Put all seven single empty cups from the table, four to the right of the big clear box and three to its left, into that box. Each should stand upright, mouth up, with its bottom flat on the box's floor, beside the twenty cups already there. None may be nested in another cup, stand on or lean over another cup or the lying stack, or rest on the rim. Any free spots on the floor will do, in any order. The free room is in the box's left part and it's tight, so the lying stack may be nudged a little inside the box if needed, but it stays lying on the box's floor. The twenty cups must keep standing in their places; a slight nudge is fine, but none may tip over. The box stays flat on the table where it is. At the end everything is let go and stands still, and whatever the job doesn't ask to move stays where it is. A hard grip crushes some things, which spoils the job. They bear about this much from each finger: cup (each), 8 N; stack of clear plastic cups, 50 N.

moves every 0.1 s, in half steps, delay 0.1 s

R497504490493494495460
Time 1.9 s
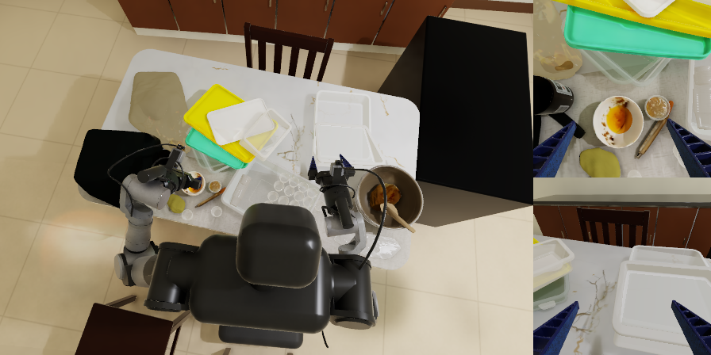C573 R561757349492525597600500508104e575751218 L429764335520584551593500464104e400742253

R495508477483488490460
R492508461472480483468
R488512450465474476488
R488510442459470471500
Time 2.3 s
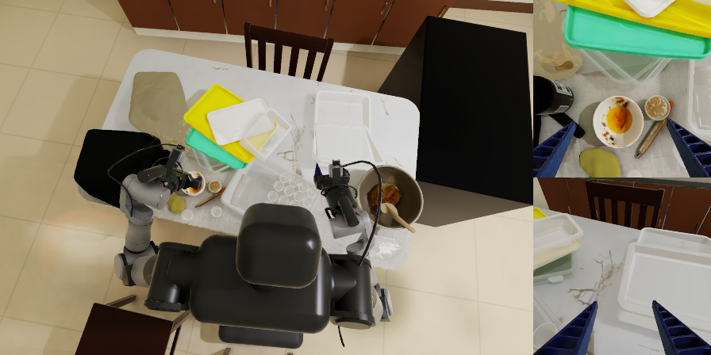C573 R559761343485542589598494520061e586746221 L429764335520584551593500464104e400742253

R487512440457466471500
R489510440457466471500
R489512440455468471500
R486514432457468471500
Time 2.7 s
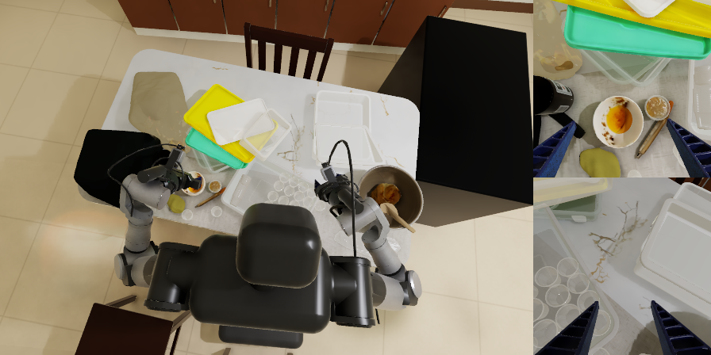C573 R556765329478573565588486546059e603736235 L429764335520584551593500464104e400742253

R485520424457466471500
R481530403457468473500e525446579
R479534389457468473500e516450574
R477538383457468473500
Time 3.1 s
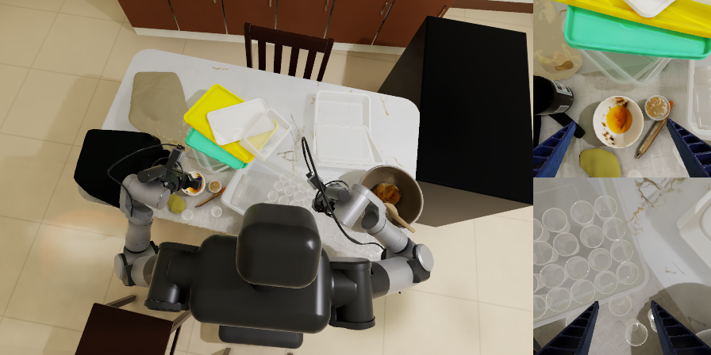C573 R553770310483593532572490569059e608727253 L429764335520584551593500464104e400742253

R477536389459470475500
R481546421470476482500e490480553
R492556451481484486500e495488528
R499548476491494493500
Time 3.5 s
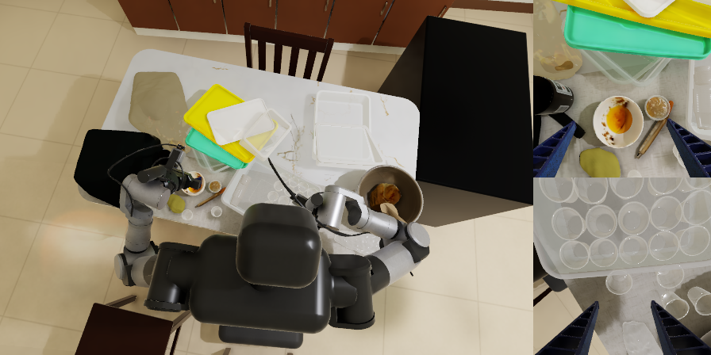C573 R549778291493599507558498582059e606723264 L429764335520584551593500464104e400742253

R497536490
R500520496
R500508496e505486507
Re505484509
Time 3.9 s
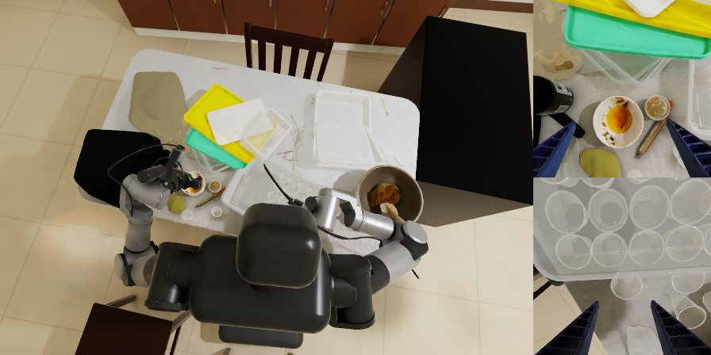C573 R548785288495600503556500583059e606724264 L429764335520584551593500464104e400742253

hold
hold
hold
R502518504
R502536504500498500500
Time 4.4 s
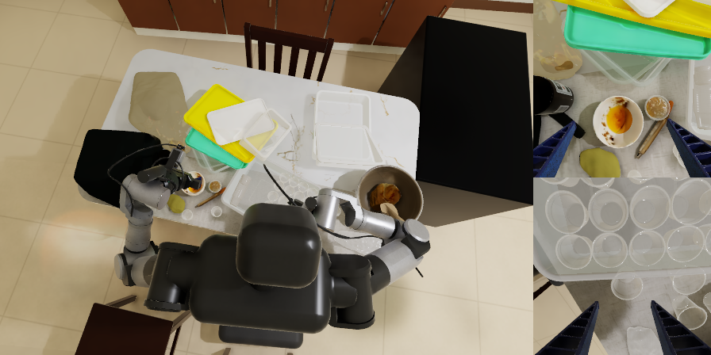C573 R548786288496600503556500583059e606722265 L429764335520584551593500464104e400742253

R502544500498498500495e506490503
R500542498498498500495e505484509
R506536503500498498495
R500530500500500500495
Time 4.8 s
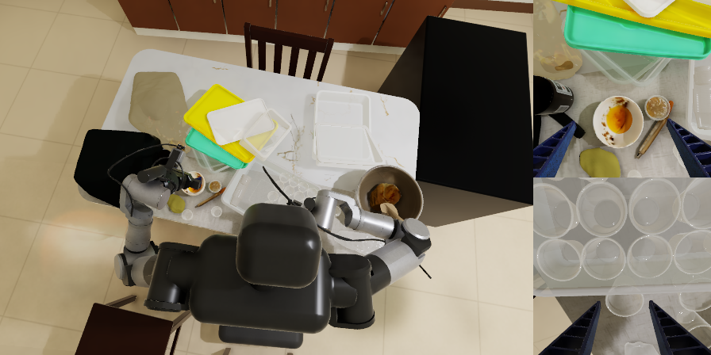C573 R548794289496600503554500584055e607721265 L429764335520584551593500464104e400742253

R500518498498500500495
R500506496498500500495
R500502498500500500495
R500500500500500500495
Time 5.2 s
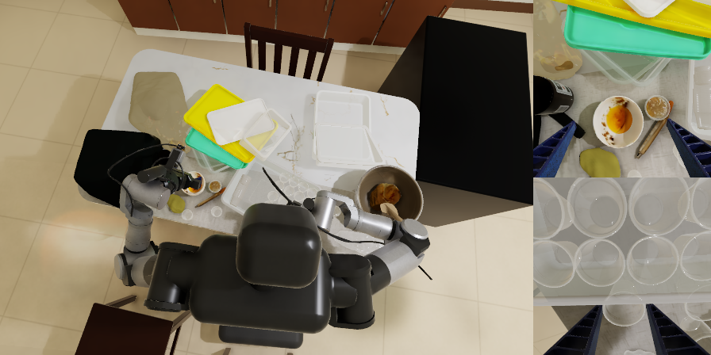C573 R549797289496600503554500584048e607722265 L429764335520584551593500464104e400742253

R498500498500500500495e501492506
R498500498500500500495
R502500500500500500495
R500500500500500500495
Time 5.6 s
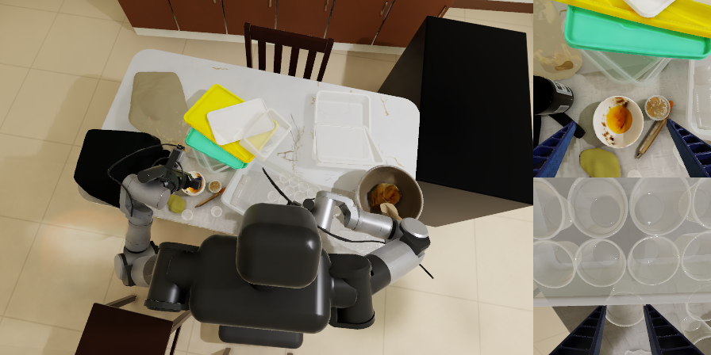C573 R548797289496600503554500584042e607721265 L429764335520584551593500464104e400742253

hold
hold
R500500502500500500508
hold
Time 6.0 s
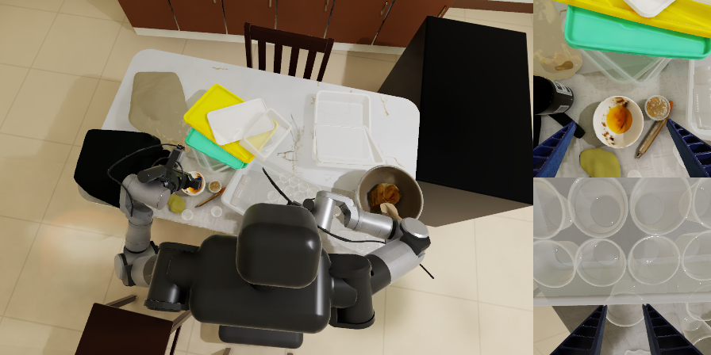C573 R548797289496600503554500584041e607721265 L429764335520584551593500464104e400742253

hold
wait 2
R502470498
R502442498
R502428504
